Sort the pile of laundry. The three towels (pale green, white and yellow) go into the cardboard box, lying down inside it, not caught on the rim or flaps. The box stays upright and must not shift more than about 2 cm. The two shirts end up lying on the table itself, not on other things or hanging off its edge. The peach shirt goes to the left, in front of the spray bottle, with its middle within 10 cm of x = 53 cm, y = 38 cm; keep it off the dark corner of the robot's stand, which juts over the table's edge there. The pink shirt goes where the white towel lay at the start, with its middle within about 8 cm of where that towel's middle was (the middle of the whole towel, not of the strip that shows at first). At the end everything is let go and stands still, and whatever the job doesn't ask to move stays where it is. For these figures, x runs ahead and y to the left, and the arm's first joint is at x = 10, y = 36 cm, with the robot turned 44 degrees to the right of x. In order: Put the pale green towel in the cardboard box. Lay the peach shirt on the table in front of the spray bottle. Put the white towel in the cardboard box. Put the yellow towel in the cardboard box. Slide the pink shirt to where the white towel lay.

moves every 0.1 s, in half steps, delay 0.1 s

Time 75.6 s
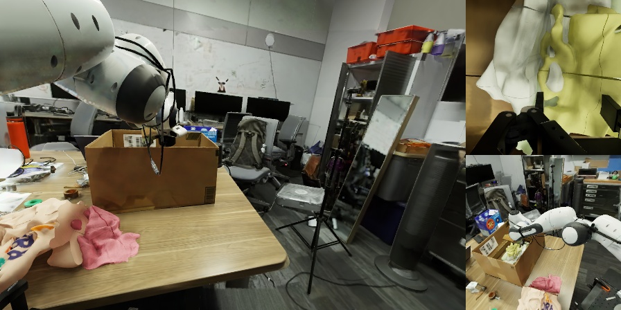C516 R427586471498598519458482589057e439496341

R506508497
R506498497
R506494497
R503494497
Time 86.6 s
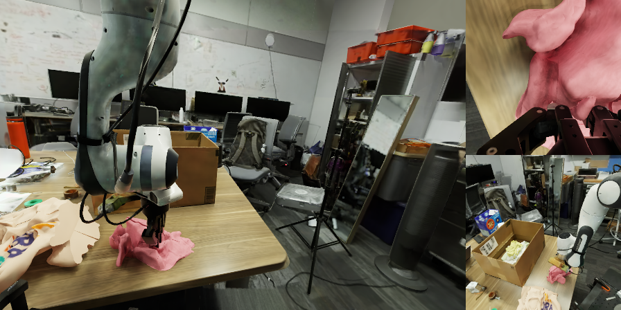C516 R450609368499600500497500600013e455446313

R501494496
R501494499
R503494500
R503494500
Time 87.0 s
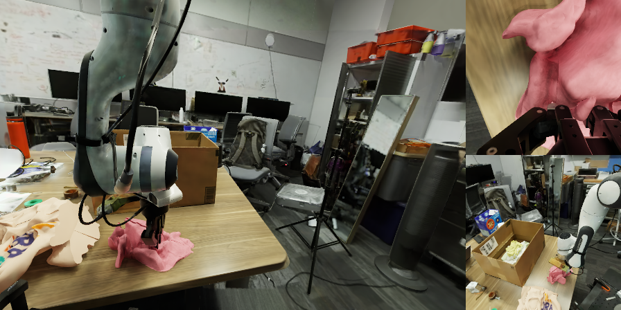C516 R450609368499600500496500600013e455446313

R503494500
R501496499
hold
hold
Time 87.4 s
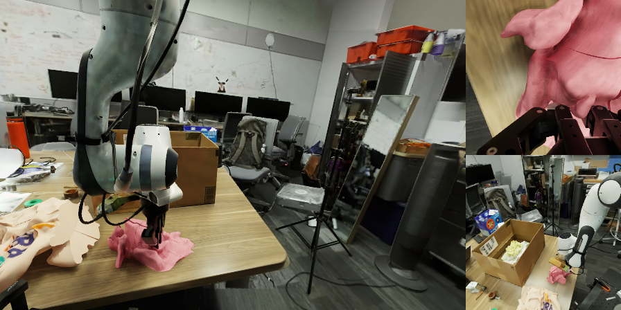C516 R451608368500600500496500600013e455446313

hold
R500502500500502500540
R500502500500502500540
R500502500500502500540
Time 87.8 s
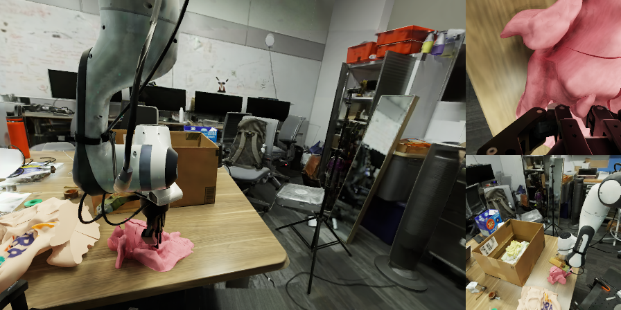C516 R451608367500600500496500600021e455446312

R499502501500502500532
R499502501500502500523
R499502501500500500515
R499502501500500500506
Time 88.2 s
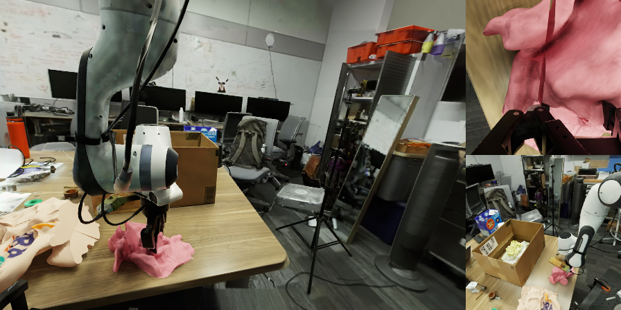C516 R451608367500600500496500600053e455446312

hold
hold
hold
hold
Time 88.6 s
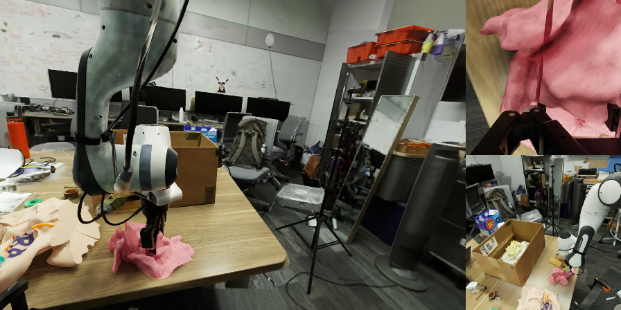C516 R451608367500600500496500600053e455446312

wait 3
R500472500
R500442500
R499396499
R499356489
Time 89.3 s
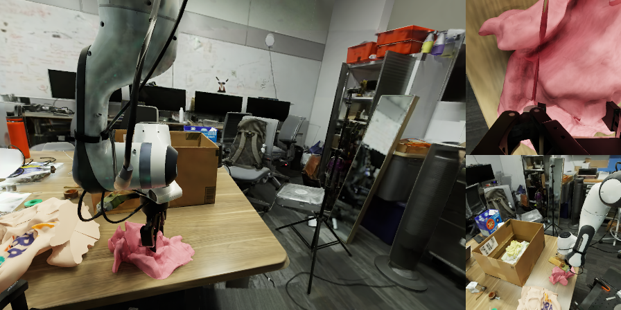C516 R450605369499600501497499600053e454444310

R500324479499498499510
R501308466497496497510
R499306453497496497517
R497308446497496497509
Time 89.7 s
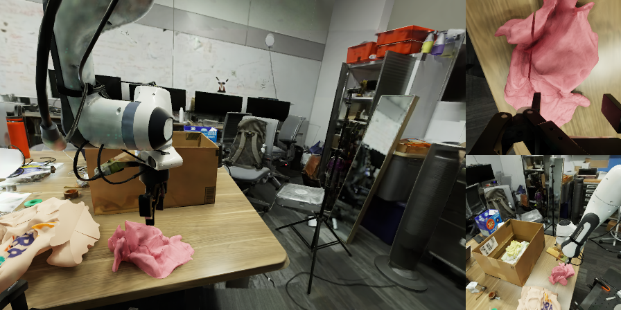C516 R449580370498600501499499600064e446431291

R496322448498494496515
R496336451498494496507
R494370459500494497509
R490400467
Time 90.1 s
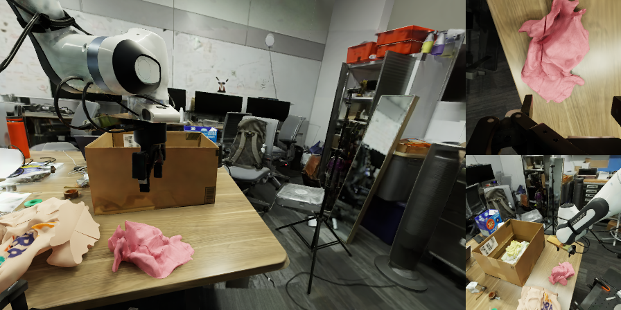C516 R449555366501600500498500600080e429424271

R490440475
R490470481499496504500
R492490485499496507500
R491498489499496507500
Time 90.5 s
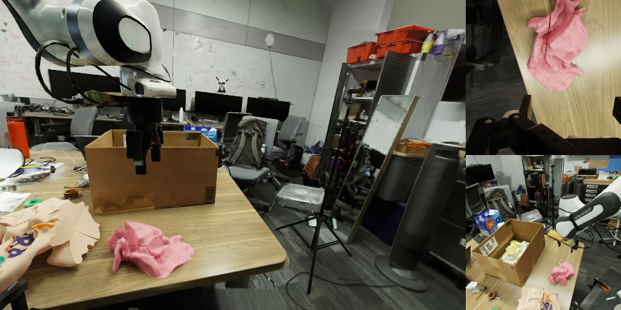C516 R449548364503600501498499600082e422423263

R490498491499496507500
R490496493499494507500
R491496495499496504500
R496496496
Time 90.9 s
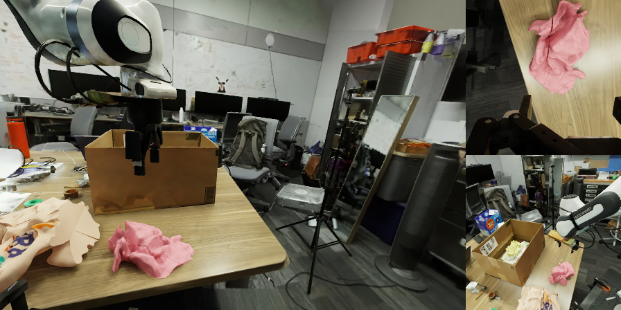C516 R448548363500600500497500600082e422423263

R499496499
hold
hold
hold
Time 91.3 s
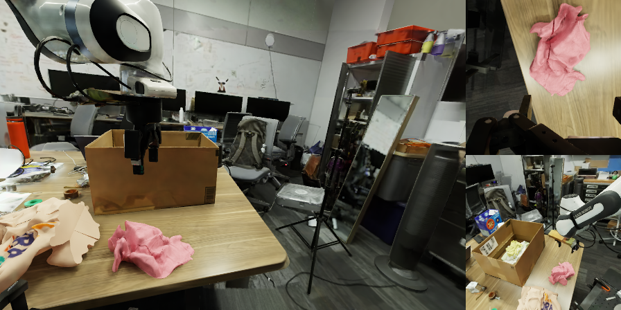C516 R448548363500600500497500600082e422423262

hold
hold
hold
hold
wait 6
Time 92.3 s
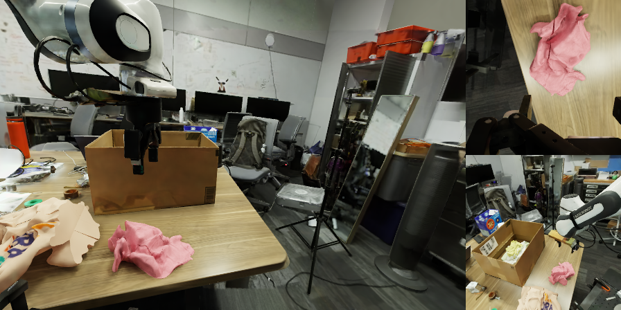C516 R448548363500600500496500600082e422423262

hold
hold
hold
hold
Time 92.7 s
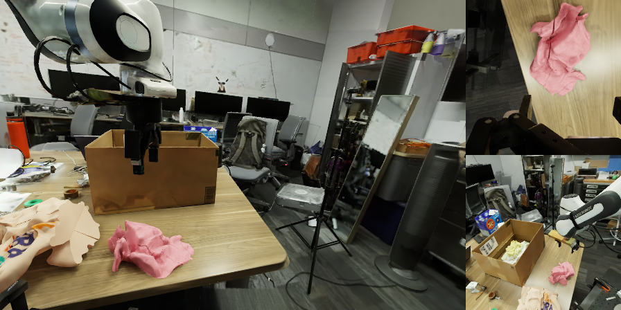C516 R448548363500600500497500600082e422423262

done
